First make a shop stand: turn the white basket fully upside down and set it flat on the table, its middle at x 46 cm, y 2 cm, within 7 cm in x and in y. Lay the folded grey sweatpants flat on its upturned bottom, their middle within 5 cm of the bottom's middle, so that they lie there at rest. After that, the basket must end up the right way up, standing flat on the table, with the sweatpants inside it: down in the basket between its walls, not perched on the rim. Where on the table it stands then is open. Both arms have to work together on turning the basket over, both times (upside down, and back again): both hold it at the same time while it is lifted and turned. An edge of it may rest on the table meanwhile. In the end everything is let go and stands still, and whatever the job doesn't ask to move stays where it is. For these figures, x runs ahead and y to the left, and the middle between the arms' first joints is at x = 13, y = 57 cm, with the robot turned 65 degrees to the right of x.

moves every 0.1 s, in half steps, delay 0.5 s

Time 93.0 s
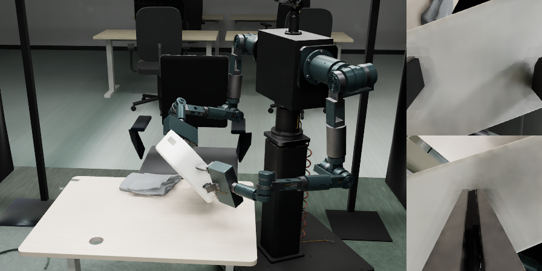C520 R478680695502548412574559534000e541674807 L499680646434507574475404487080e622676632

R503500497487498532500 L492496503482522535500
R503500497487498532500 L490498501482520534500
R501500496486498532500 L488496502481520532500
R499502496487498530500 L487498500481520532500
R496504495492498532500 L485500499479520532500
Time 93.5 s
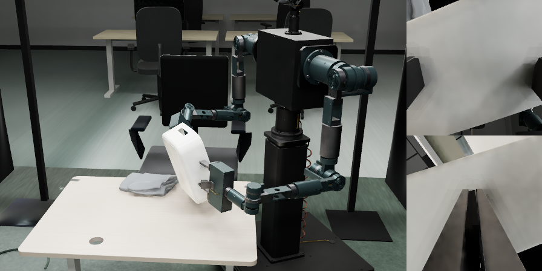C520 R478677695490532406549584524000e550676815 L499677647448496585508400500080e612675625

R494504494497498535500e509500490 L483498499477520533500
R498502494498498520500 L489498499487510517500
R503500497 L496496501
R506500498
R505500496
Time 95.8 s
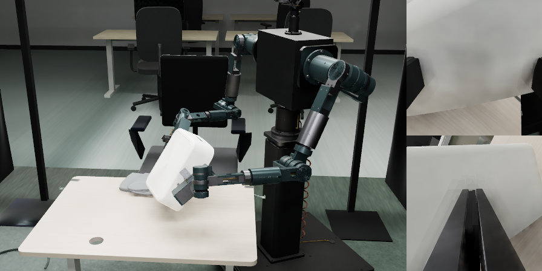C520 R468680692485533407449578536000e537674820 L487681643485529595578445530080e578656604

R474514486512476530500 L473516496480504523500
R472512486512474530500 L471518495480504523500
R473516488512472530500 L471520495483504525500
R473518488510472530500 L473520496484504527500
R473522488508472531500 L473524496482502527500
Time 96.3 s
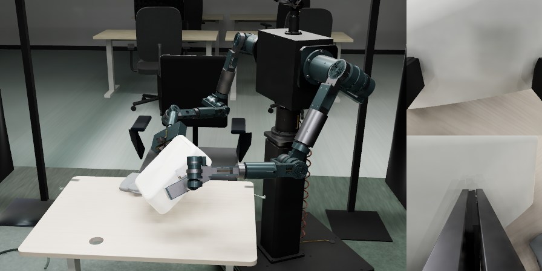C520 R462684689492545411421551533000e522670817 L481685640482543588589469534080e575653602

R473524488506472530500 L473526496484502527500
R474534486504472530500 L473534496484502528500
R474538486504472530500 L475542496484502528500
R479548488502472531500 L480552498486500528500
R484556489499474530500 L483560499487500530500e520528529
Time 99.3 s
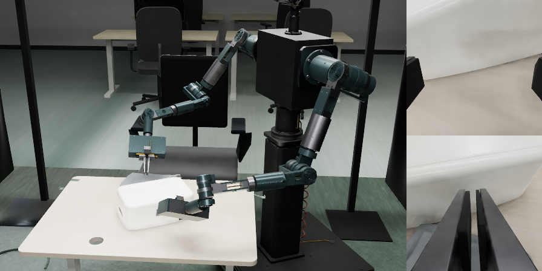C520 R443696693501563422401492492003e500656812 L471708625454554570588535531080e583659604

R515474546520562483509
R513476538516554484508
R513480532514546485506
R509484527511538488506
R509486520509532490505
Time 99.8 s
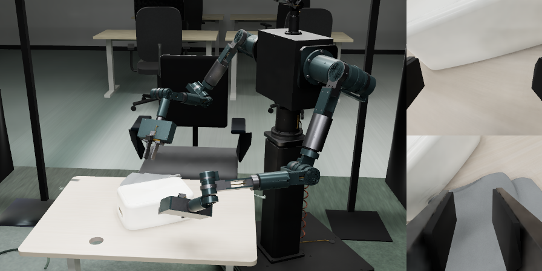C520 R445689711474581447415506552028e502658820 L473703618454554571589534531080e585658600

R503492509505516496500
R502496499
hold
hold
hold
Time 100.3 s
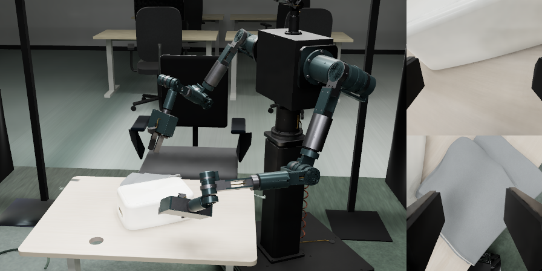C520 R448685721468591474448506585043e503657810 L473703618454554571589534531080e585658600

R503528497
R507556496500496500500
R513580496501492497500
R513596496501492497500
R512590498
R511584501502496499500
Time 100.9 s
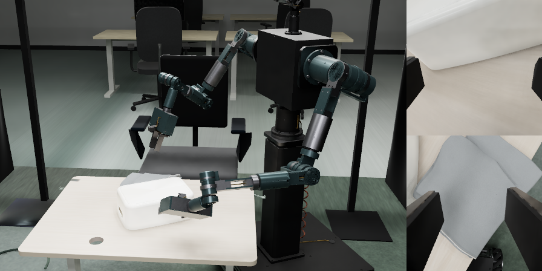C520 R448685722468592477452505587044e503657808 L473703618454554571589534531080e585658600

R506566500
R503556501
R503540501
R503528501
R500512500
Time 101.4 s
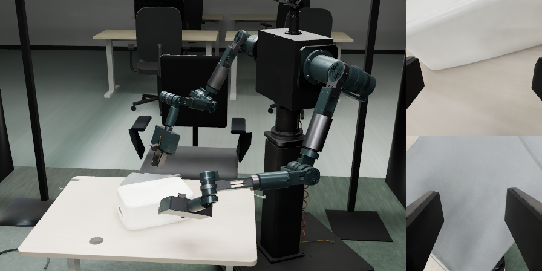C520 R451706720470592475447506585044e509662811 L473703618454554571589534531080e585658600

hold
hold
hold
R500502500
R500504500
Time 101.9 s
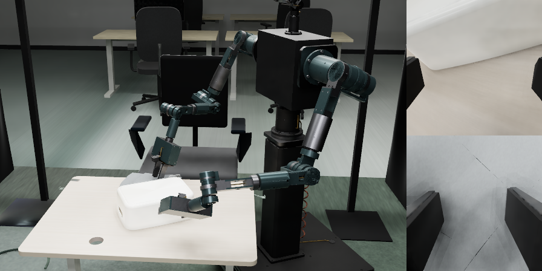C520 R451717720470592475447506584044e512664813 L473703618454554571589534531080e585658600

R501504502500500500460
R501502502500500500460
R501502502500500500478
R502502499500500500491
R502500499500500500491
R500500500500500500492
hold
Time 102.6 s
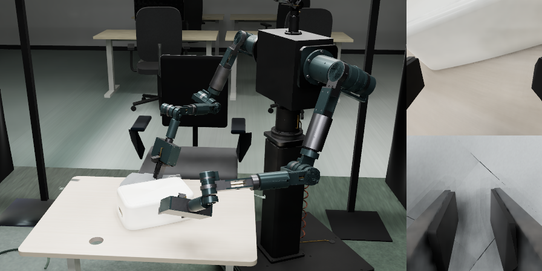C520 R451717719469592474447506584016e513664813 L473703618454554571589534531080e585658600

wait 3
R500480500501498502492
R500460500501496502492
R497434499499494503492
R497416499497492505492
R497400499498492507492
R496384499498490507492
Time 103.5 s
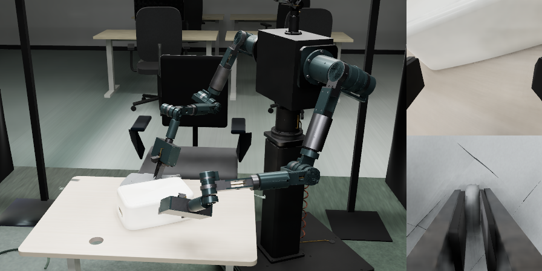C520 R451717720469592475447505584009e512664813 L473703618454554571589534531080e585658600

R494374496498488507492
R495376497499488509492
R495376497499490509492e464468474
R497378497498490507492e464464468
R494382468497486509492
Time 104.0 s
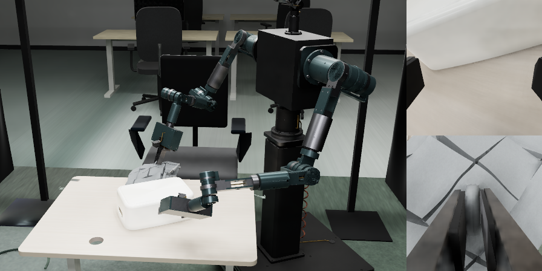C520 R452697721469591473441503580009e507661813 L473703618454554571589534531080e585658600

R490392444497484511492
R488432409497484509492
R485470385497484509492
R490490381499484509492
R490496381499484509492
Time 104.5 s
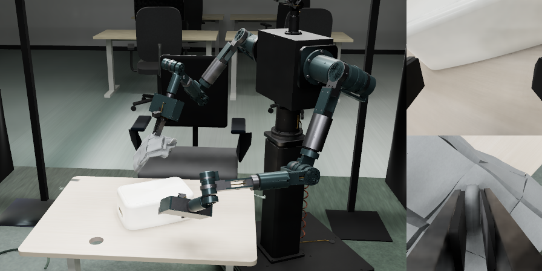C520 R451665720466589469432499573009e497652807 L473703618454554571589534531080e585658600

R490496377499484509492
R490494377499484509492
R490494377499484509492
R493498378500484506492
R492518389500486506492
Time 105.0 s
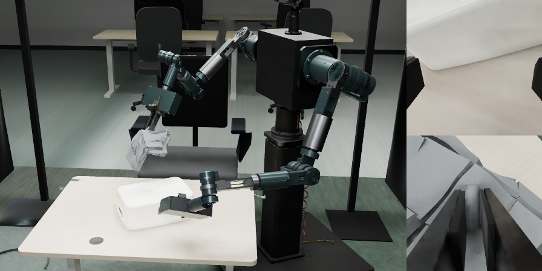C520 R448653693463585462421494562009e493639789 L473703618454554571589534531080e585658600

R495536398498486507492
R526566458502492499492e510494486
R553588520504500492492e498546532
R553586550506500487492
R549586564510500480492
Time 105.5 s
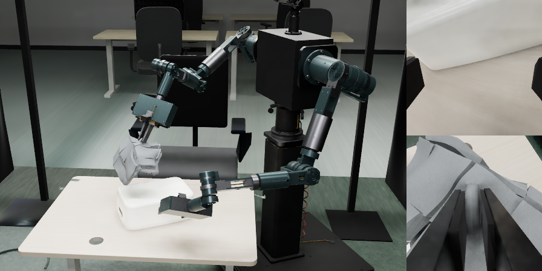C520 R444654661463581456414487549009e496627770 L473703618454554571589534531080e585658600

R531578555509502478492
R517576545507502477492
R510564528506500481492
R504556520506500485492e494498506
R503540514505502490492e489494506
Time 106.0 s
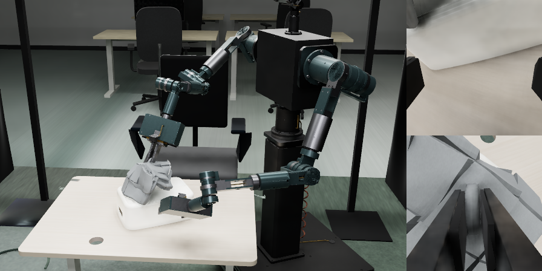C520 R454672658470584456410491544009e499629769 L473703618454554571589534531080e585658600

R497530511504502494492
R499514504
hold
hold
hold
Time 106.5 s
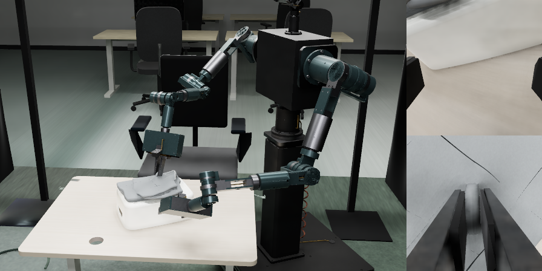C520 R458690667485591462410503544009e499634774 L473703618454554571589534531080e585658600

hold
R497500499500500500520
R500498500500500500520
R500494500500500500508
R500490500
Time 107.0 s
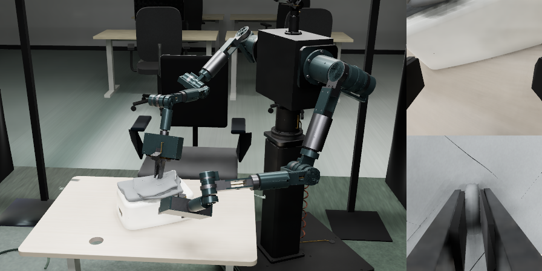C520 R458692668486592463410505544009e499634774 L473703618454554571589534531080e585658600

R500472500
R499454498e480478504
R497438499498500501508e476472504
R494428502500500500508
R496428499500500500507
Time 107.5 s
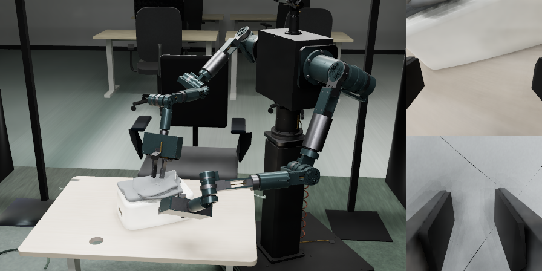C520 R457691668486592463411504545028e498633774 L473703618454554571589534531080e585658600

R497432497499500503505
R497442499498500501505
R497450499
R499474498
R499494498
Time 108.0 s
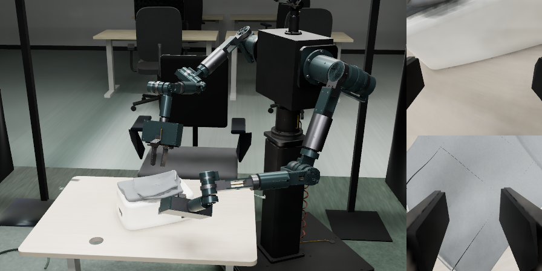C520 R458677668487592463411505545038e494628774 L473703618454554571589534531080e585658600

hold
hold
hold
hold
hold
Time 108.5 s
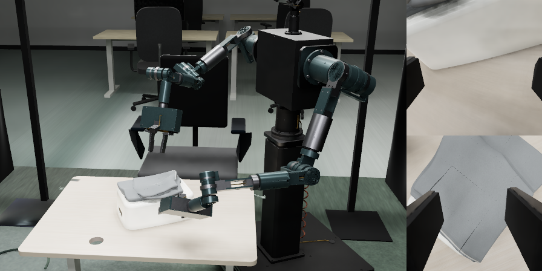C520 R457665668486592462411505545044e492624773 L473703618454554571589534531080e585658600

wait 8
R503524501500498500500
R503550501500496500500
R505570503502494499500
R506578504
R506576504502496499500
R503570503
R501558502
R503546501
R502532499
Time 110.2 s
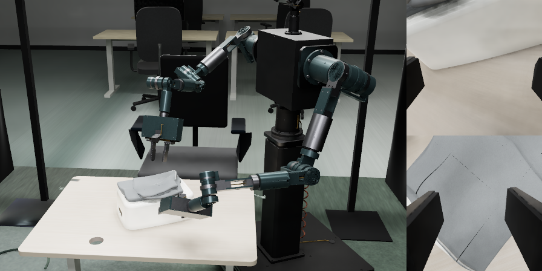C520 R459676668488592462409506542044e494628774 L473703618454554571589534531080e585658600

R500522500e496500506
R500510500500500500460e492496507
R499502503501500502460
R501502502500500500477
R501502502500500500491
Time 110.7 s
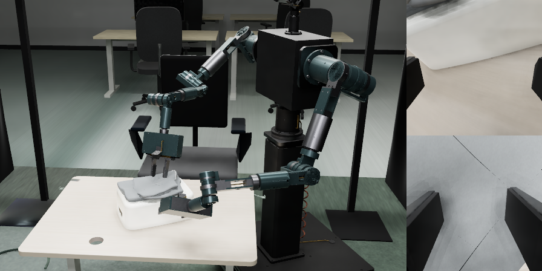C520 R458692668489592463409505541044e496633775 L473703618454554571589534531080e585658600

R500500500500500500491
R500502500500500500491
hold
hold
hold
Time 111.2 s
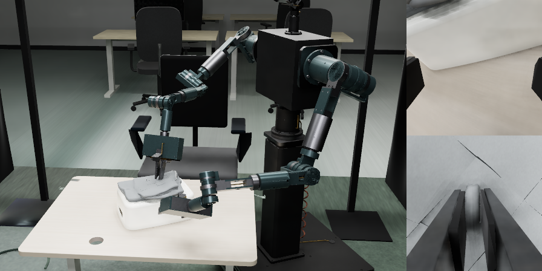C520 R458693667488592462409505540009e496632776 L473703618454554571589534531080e585658600

hold
R500480500501502502492
R498460501499504503492
R497436499497508505492
R498420501498510507492
R497400499497512509492
R497384499497514509492
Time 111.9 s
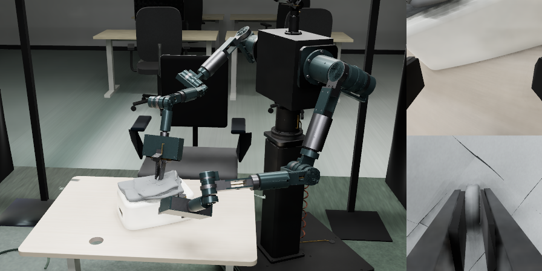C520 R459693668488592462409505541009e496632776 L473703618454554571589534531080e585658600

R481380506497514511492
R465388520498516513492
R436428541496514512492
R408468560495514510492
R400492572499514509492
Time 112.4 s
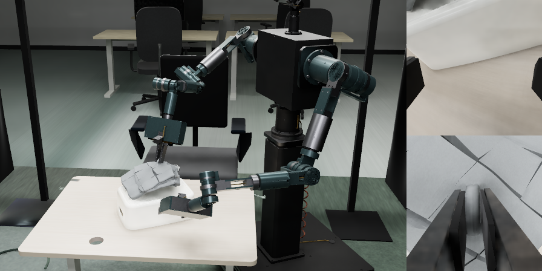C520 R459673669480591463413500549009e492628777 L473703618454554571589534531080e585658600

R396502573499512509492
R396502573499512509492
R396502573498514507492
R396502573498514507492
R398502572499512509492
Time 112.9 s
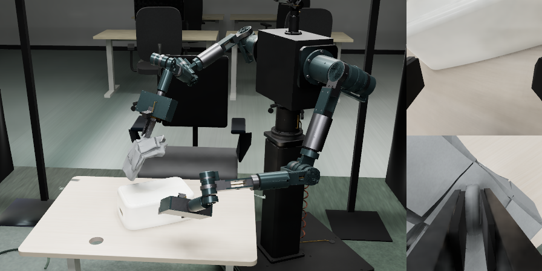C520 R443654679466587465420493560009e485622782 L473703618454554571589534531080e585658600

R398508572499512509492
R402516571498512507492
R429558551497510505492e508532523
R456596534499506503492e519548513
R484618516
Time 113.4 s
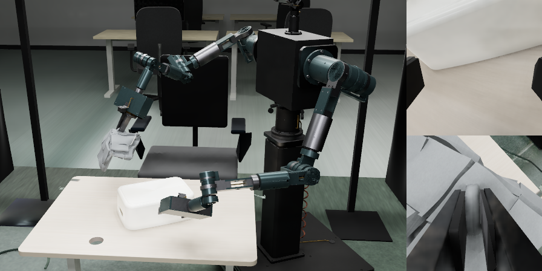C520 R416654698456584468428488569009e480623795 L473703618454554571589534531080e585658600

R500622506
R534616506501500496492
R560604509501500491492
R570592525501500485492
R572584537499500477492e530550534
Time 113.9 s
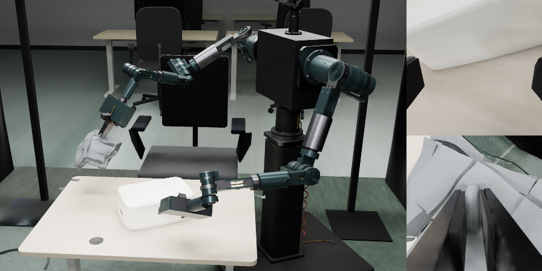C520 R396669711448580470435485574009e480629803 L473703618454554571589534531080e585658600

R553580539500502475492e527538523
R535576535501502477492
R519566525500502481492
R513558519499500484492
R508542512500500487492
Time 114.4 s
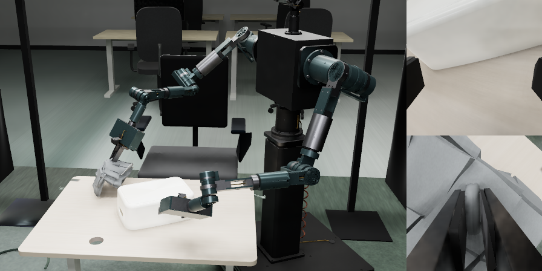C520 R408696714456584470433491574009e486640807 L473703618454554571589534531080e585658600

R504528507500502494492
R503514501
hold
hold
hold
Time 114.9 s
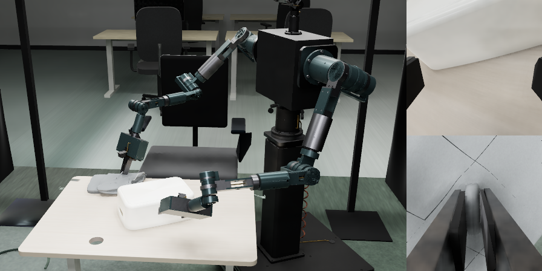C520 R415714723472591471433503574009e490646810 L473703618454554571589534531080e585658600

hold
R500500500499500498520
R500498500500500500520
R500494500500500500508
R500488500
R500470500498496501500
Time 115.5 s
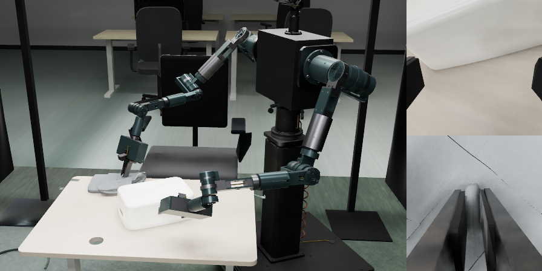C520 R415716723473592471433504574009e490646810 L473703618454554571589534531080e585658600

R500452500497494503500
R500432500494488506500
R501418497492484507500
R524436483482468515491
R547460465474452523491
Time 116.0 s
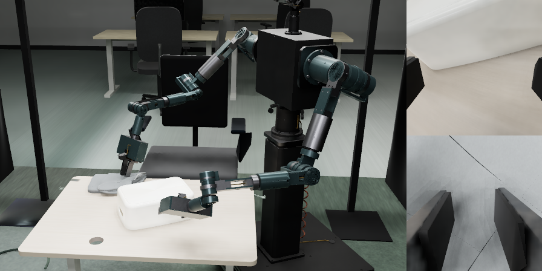C520 R416714722474592470433505574028e490646810 L473703618454554571589534531080e585658600

R560492465472448524490
R566504459470448525492e547546545
R563510462472450522493e546540529
R561508463473452520494
R552508468479460518500
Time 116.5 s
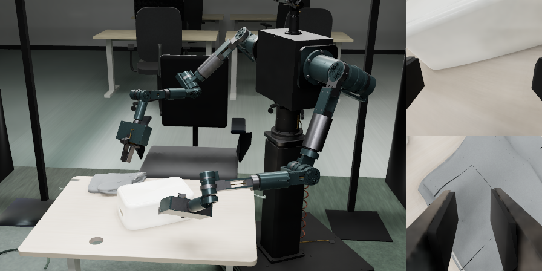C520 R420697718473584453418506557022e490647819 L473703618454554571589534531080e585658600

R545508472480466515500
R537504477484470514493
R531504479487476511493
R516504490493488504500
hold
